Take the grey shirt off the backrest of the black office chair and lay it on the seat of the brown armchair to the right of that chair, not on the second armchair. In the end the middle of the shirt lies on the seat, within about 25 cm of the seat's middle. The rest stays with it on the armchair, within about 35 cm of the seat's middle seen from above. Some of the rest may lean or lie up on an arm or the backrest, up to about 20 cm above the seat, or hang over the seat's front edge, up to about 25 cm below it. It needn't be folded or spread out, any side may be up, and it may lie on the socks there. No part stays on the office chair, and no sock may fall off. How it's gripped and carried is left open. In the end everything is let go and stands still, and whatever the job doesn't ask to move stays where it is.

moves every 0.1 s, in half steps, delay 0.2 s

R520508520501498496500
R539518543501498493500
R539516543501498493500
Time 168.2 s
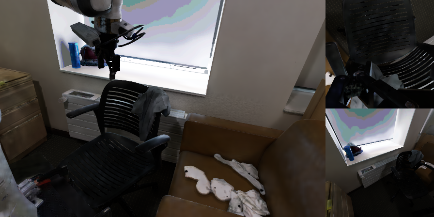C528 R450564425486598516434479572089e415454313

R552522556501498490500
R563524567499498489500
R571524574501498487500
R576526581501498487500
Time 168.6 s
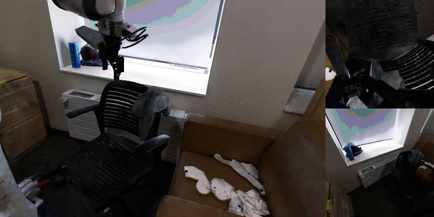C528 R454566430489598516432481571089e418454318

R577528585501498487500
R576528583501498487500
R576528586502498486500
R579528586502500486500
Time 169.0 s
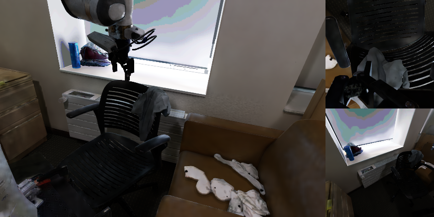C528 R463570439495599516430485569089e424456328

R577526585503500487500
R579526586503500487500
R582528586502500486500
R579526583502500486500
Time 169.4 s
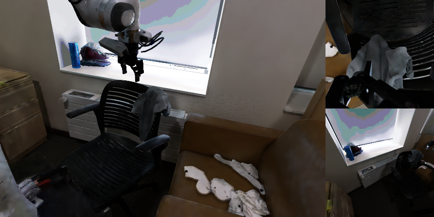C528 R472574449501599517427489568089e430460338

R579528586502500486500
R576526586502498486500
R572524585503498487500
R555518568504500490500
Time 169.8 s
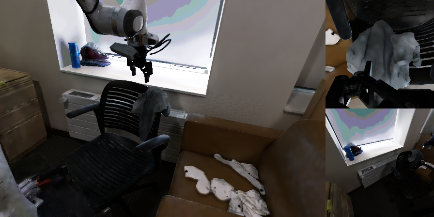C528 R482579459507598517426493567089e436465347

R549516562504500490500
R543512554501500490500
R541508550501500490500
R537506546502502491500
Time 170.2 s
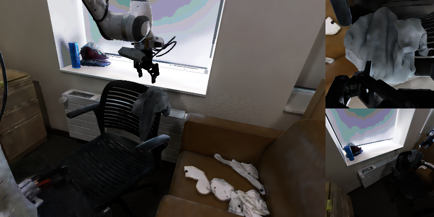C528 R489582467510598518425496565089e440471354

R533504538501502493500
R530502532501502493500
R527502530501502493500
R526502525501502493500
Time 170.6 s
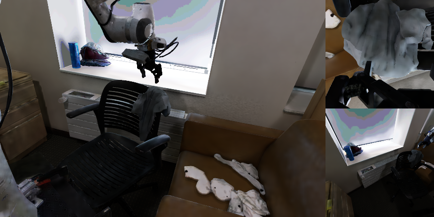C528 R493584472512597519424497565089e442474358

R526502525501502493500
R524500524501502493500
R520498520500502494500
R517498517
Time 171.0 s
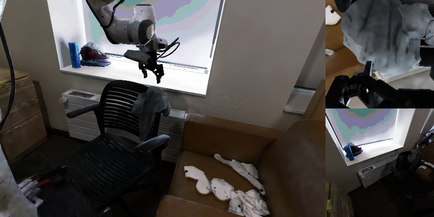C528 R495585474514597519424498565089e443476359

R512496513
R512496511
R512496508
R510494506
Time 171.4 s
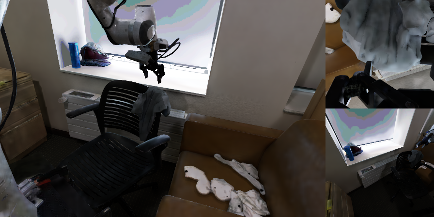C528 R496585475514597520424498565089e443477361

R509496505
R506498502
hold
hold
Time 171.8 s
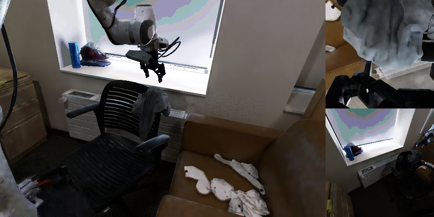C528 R497585476516597520424499565089e443478361

hold
hold
hold
hold
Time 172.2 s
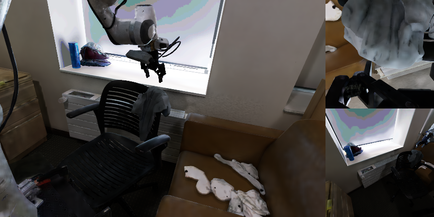C528 R497585476516597519424500565089e443478362

R505524507500498500500
R512546513
R515560519500496500500
R515550519
R515544522504496498500
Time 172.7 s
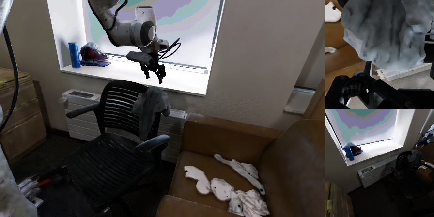C528 R498588476516597518424500565089e444479363

R515534522507496498500
R514530520507496498500
R512526519507496498500
R511524518504496498500
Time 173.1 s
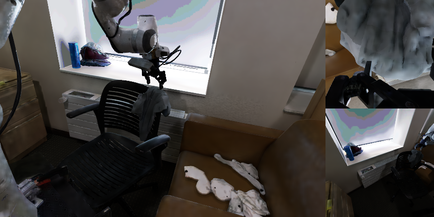C528 R499595477516597517424501565089e446484366

R511520518504496498500
R511518518504496498500
R511518515506496500500
R509518514507496498500
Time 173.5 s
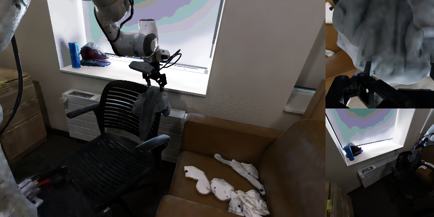C528 R500598478516597517424501565089e447486368

R508512512507494498500
R506508511504494498500
R506502511504496498500
R508500509504496498500
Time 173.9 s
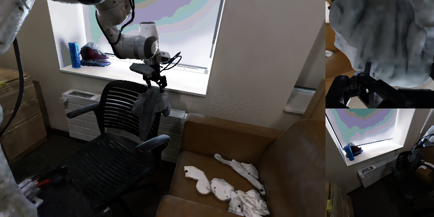C528 R500601479516597517424501565089e447488369

R506500508504496498500
R505500507504496498500
R505500507504496498500
R502500504
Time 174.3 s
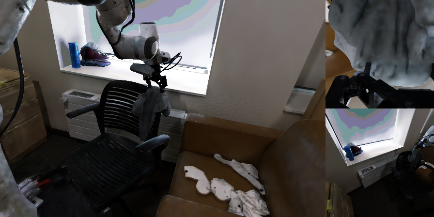C528 R501601480516597518424501565089e447488369

R501502501
hold
hold
hold
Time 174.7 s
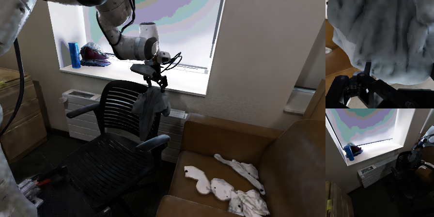C528 R501601481517597519423500564089e447489369

hold
hold
hold
hold
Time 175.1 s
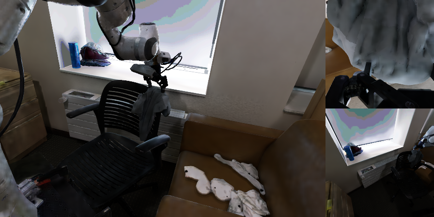C528 R501601481517597520423500564089e448489369

hold
R497498497501500501460
R497498497501500501460
R497498497500500503460
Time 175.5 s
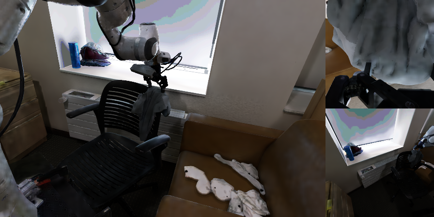C528 R501601481517597520423500564088e448489369

R497496497499500501460
R498498496499500501460
R500500494499500501460
R499504492499500501460
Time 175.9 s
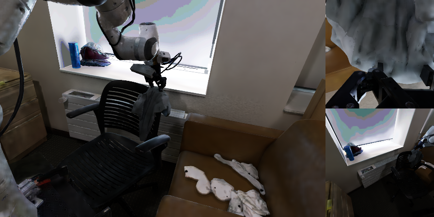C528 R501601481517596521423500564053e448488369

R497506492497500503461
R495492493497500500462
R495476493497500500462
R495442493
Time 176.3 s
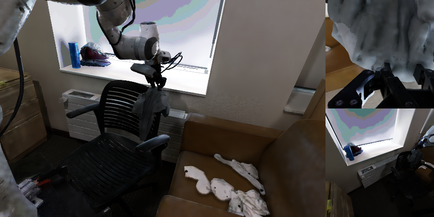C528 R501600481516596521423499564039e448488369

R494408492
R495364490
R494334492
R504320480
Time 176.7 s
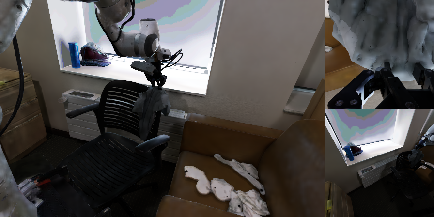C528 R501595480516597520423500564039e447486367

R512318468
R530334449
R544348432
R557372414
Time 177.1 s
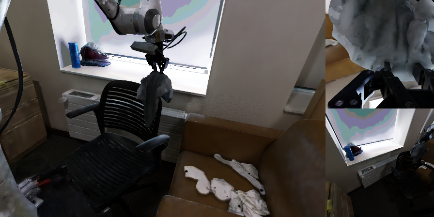C528 R503572477516597519423500564039e444477359

R564388401
R567398394
R567400391
R542426422
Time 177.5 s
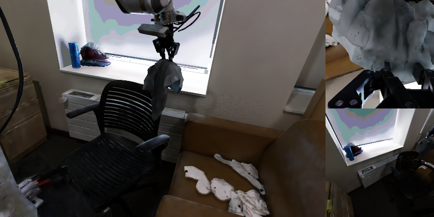C528 R513554465516597519423500564039e443469350

R519450455
R498472485
R490484502
R492486506
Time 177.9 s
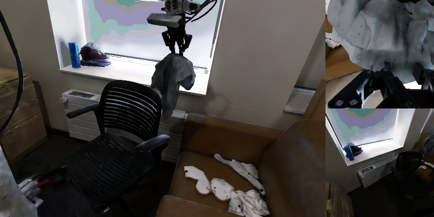C528 R521545453516597519423500564039e442465342

R495484506
R499484504
R501488501
R503492500
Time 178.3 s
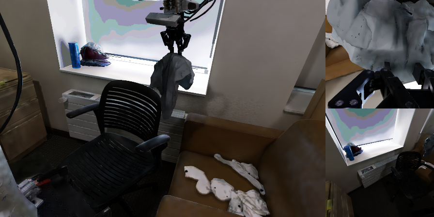C528 R520545453516597520422500563039e441464342

R503498500
hold
hold
hold
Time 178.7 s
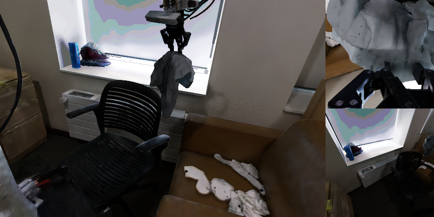C528 R520543453516597520422500563039e441464341

hold
hold
hold
hold
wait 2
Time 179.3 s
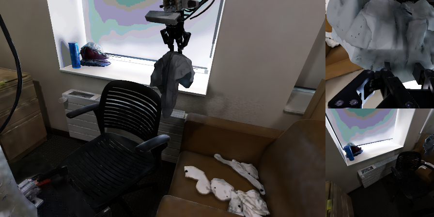C528 R519543453516597520423500563039e441464342

R519500485501504499490
R538500467503510497490
R555504447504514496490
R567506434505516494490
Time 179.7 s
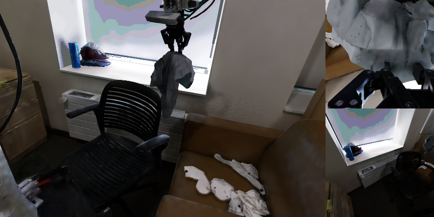C528 R520543452516597520424500564039e441464341

R568508427508516494490
R547506441508512494490
R543510439508512494490
R543516439509512492490
